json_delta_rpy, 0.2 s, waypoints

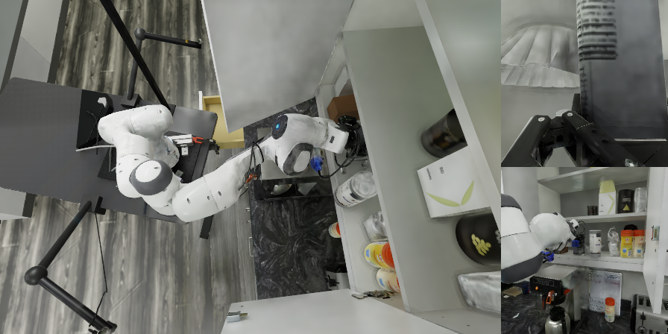R 800 71 624, 86 26 -44, -29 96 0, 72. Camera 491 -353 1421, -6 30 -95, 98 19 0

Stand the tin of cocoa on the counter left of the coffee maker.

{"arm": {"position": {"x": -0.1, "y": 0.0, "z": 0.0}, "grip": 0.36}}
